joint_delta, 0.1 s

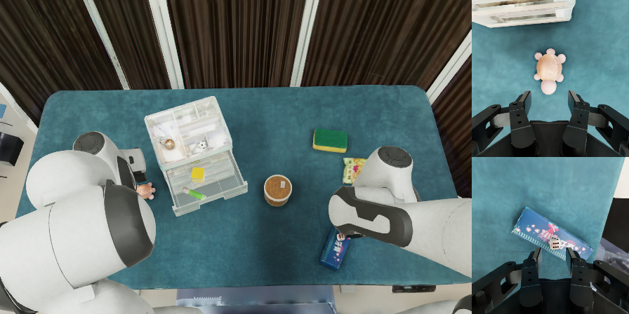R joints 20 -16 -19 -167 0 143 38, 297 -222 109, -16 8 -98, -98 -15 15, 34. L joints 6 5 14 -153 -5 163 52, 416 412 91, 10 3 -99, -95 -30 -11, 50. Camera -15 56 1129, 46 3 -89, 2 -100 -2

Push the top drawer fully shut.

R491485511500477479529499 L500500500500500500500499
